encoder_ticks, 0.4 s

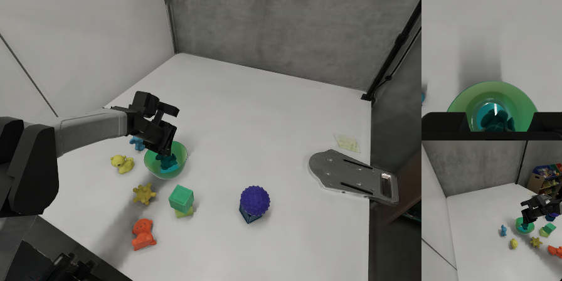R joints 9 150 119 -27 7 10, 580 77 102, 55 -5 -83, -6 -100 2, 23. Camera 224 -302 668, 61 33 -72, 45 -89 -3
2150,3750,3404,1745,2132,2161,23

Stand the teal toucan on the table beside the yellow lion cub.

2206,3613,3381,1666,2161,2208,12
